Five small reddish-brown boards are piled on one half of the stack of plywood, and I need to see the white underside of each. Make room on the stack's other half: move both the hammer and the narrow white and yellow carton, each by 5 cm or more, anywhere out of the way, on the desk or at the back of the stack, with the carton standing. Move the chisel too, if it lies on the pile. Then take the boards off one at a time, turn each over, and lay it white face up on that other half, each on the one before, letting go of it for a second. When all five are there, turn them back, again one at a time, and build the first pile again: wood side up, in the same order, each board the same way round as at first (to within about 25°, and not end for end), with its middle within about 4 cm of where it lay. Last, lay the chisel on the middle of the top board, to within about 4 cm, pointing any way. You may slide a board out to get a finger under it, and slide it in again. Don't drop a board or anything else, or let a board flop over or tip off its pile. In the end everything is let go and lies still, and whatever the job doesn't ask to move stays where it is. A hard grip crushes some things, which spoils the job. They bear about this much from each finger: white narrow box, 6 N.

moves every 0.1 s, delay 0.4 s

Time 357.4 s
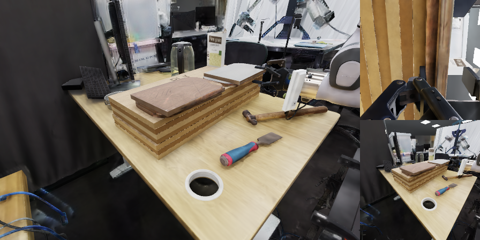C531 R572554424430500572501400501054e607440337

R501496498
R501496498
R500496498
R500496498
R500496498
R500496498
R500496498500500500460
R500496498500500500460
R501497498500500500460
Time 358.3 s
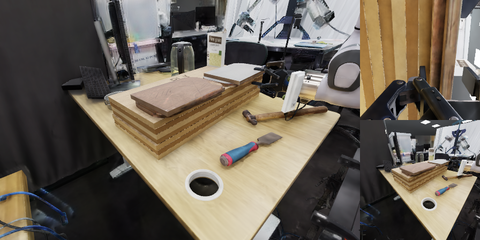C531 R571555425430501572500400501054e606441338

R501499497500500500464
R501500497500500500481
R501500497500500500486
R501500497500500500486
R501500498500500500486
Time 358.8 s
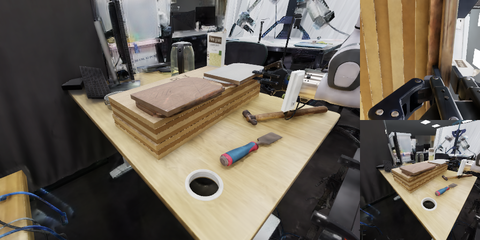C531 R571554425430500572500400500018e606441338

hold
hold
hold
hold
R501490499
R501480499
